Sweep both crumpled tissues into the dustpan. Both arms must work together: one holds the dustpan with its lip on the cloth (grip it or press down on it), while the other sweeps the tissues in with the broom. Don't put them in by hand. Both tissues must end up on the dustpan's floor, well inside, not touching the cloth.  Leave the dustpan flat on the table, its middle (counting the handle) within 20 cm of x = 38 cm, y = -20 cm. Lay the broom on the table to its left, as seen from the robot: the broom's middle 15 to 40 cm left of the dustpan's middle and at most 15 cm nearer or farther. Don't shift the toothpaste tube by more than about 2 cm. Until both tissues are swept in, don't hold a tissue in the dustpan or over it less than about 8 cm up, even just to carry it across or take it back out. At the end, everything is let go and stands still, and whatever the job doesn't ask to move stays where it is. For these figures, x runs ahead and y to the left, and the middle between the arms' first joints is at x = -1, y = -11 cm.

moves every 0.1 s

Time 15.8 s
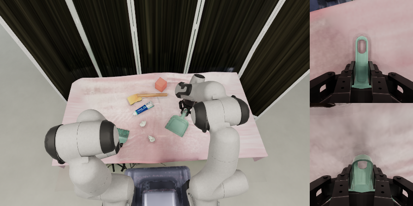C558 R554791408482594471585500448028e563653336 L432795348500600500403500523019e442634303

hold
hold
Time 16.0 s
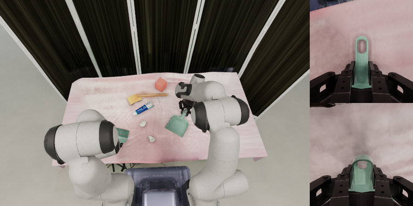C558 R554791408482594471585500448028e563653336 L432795348500600500403500523019e442633303

R498492495500503500490 L503487500499496500490
R496484489500506500490 L506476500497493501490
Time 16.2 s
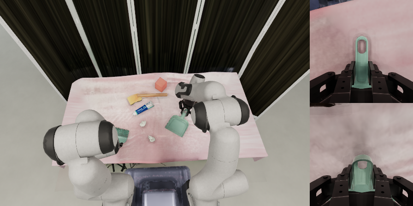C558 R554791408482594471585500447028e563653336 L432795348500600500402500522019e442633303

R492481480500513500490 L510465500493487501490e491487441
R489480473501520499490 L511457502491482502490
